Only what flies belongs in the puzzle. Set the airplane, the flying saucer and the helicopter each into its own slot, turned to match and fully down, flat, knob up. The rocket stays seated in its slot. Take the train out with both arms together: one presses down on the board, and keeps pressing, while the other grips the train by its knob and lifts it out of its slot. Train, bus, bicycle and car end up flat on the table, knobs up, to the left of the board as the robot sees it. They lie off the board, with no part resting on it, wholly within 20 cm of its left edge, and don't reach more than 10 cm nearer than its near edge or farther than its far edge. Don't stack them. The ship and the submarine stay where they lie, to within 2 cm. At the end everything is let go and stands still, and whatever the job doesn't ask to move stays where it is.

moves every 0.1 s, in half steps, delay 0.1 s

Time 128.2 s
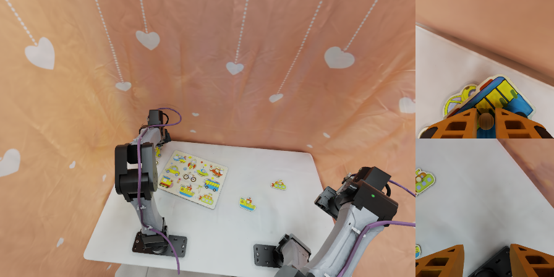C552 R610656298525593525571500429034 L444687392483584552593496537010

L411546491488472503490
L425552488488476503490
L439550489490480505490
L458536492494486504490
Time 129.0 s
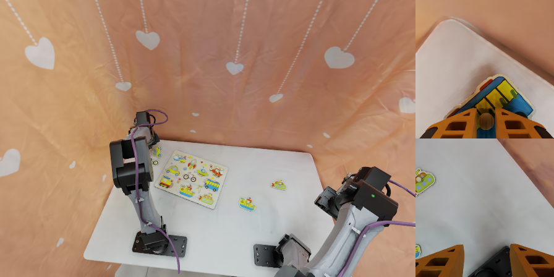C552 R610656298525593525571500429034 L431695391477586545587497550010

L466528502498490506490
L466522502498490506490
L466520502500490506490
L466520502500490506490
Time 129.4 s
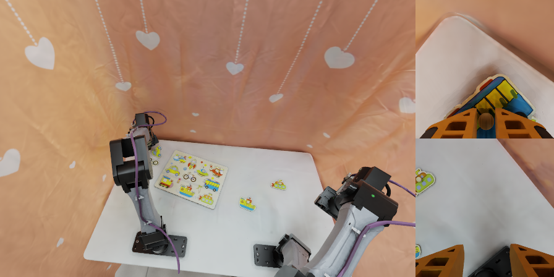C552 R610656298525593525571500429034 L428698392476587544585497552010

L470518500498492508490
L476518499498492508490
L480514499498494506490
L480512499498494506490
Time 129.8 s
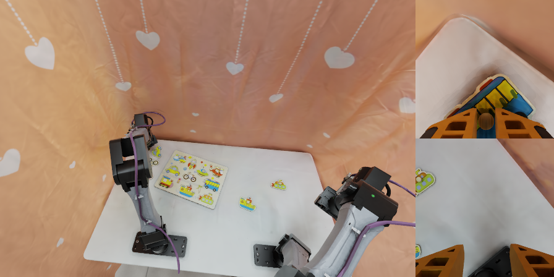C552 R610656298525593525571500429034 L427699392475587543584497554010

L480512499498494506490
L482512499498494506490
L484510497498496506490
L488506499
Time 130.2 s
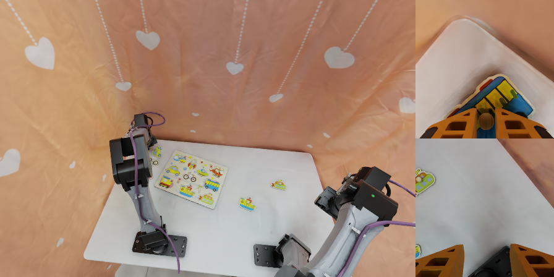C552 R610656298525593525571500429034 L426700392474586543584499555010

L492502498
L498502498
L500504498
L502504498
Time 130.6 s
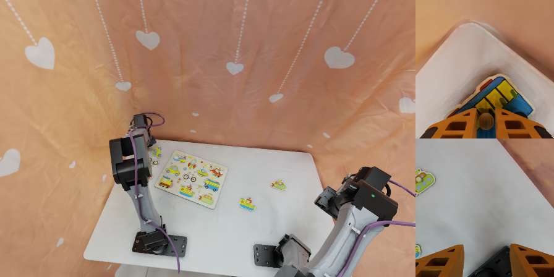C552 R610656298525593525571500429034 L424700392471586543583500556010

L502504498
L502504498
L502502498
L502502498
L502502498
L502502498
L502502498
L502516498
L502530498
L502534496
L504534494
L504524494
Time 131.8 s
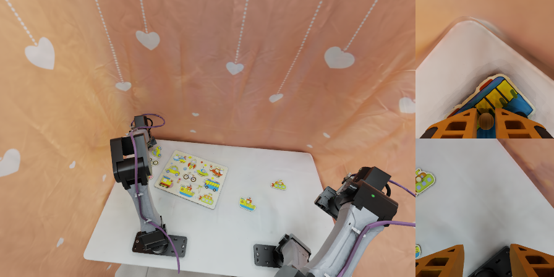C552 R610656298525593525571500429034 L424703392471586542583500556010

L502514496
L504510496
L504510494
L504512492498500498516
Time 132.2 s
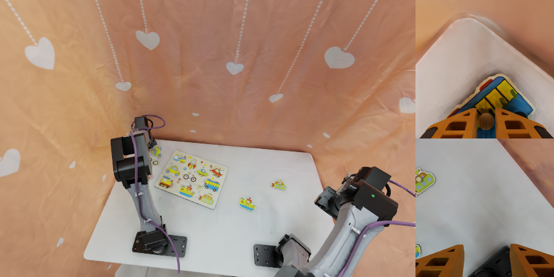C552 R610656298525593525571500429034 L424704393471585543583500556010

L504512492498500498516
L504506492498500498522
L504500496498500498510
L502480498500500498505
